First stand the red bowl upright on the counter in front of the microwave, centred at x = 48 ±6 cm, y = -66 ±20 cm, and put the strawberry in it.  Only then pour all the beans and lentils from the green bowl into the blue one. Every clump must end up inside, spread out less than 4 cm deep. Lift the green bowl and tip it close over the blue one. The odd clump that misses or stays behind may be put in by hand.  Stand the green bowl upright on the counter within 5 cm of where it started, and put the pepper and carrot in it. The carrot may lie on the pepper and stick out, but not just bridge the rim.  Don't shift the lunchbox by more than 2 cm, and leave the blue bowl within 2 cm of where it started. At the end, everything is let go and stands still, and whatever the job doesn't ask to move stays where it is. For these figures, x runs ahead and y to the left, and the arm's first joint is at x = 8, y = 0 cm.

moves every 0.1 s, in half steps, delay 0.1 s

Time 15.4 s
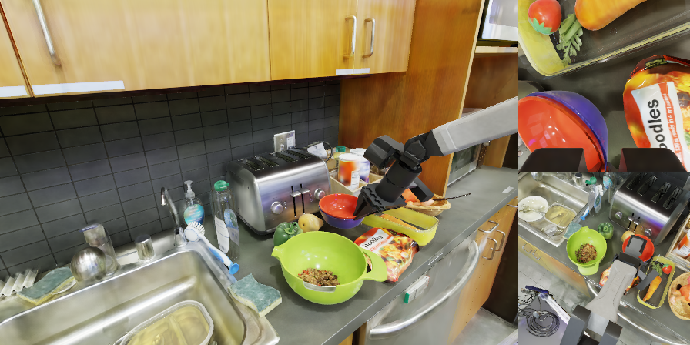C520 R562593402477588541524546415005

R502512499
R502510499
R503510498
R503520498
R505530497
R506542494
R507550496
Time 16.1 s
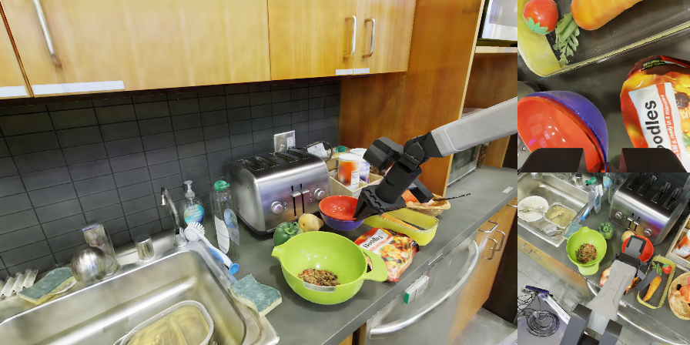C520 R563596401479589539525544414005

R501544502
R495534508
R491520513506500506495
R493516511506500506495
R495512510506500506495
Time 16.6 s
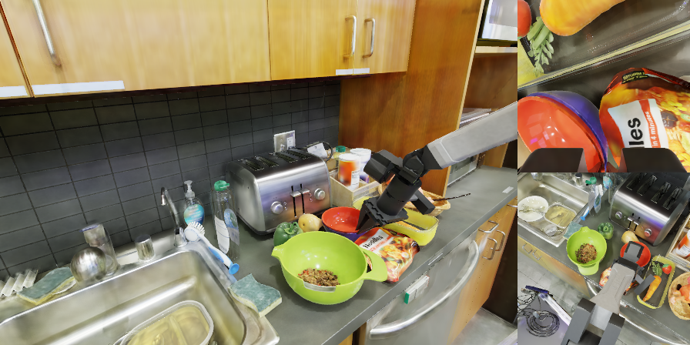C520 R564603400480590538526542413005

R495508508505500504495
R495504508505500504495
R495502508505500504495
R495502508
R495502508
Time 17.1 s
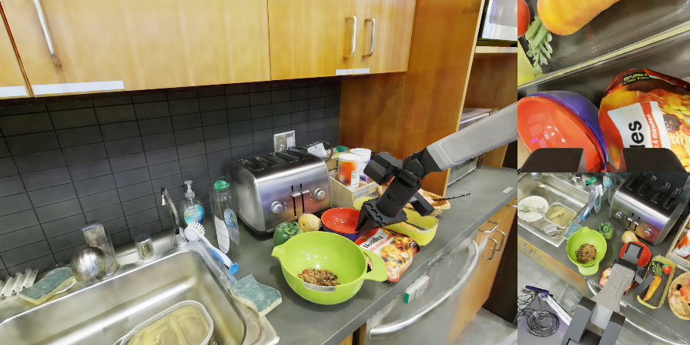C520 R563604400479590539525543413005

R497502507
R498502504
hold
hold
hold
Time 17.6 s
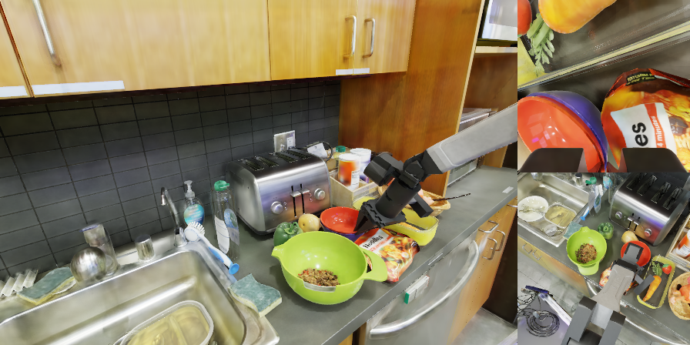C520 R563604401478589540525545414005

hold
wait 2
R502500499498500501517
R503500501498500501517
R502500499500500500516
R502502496
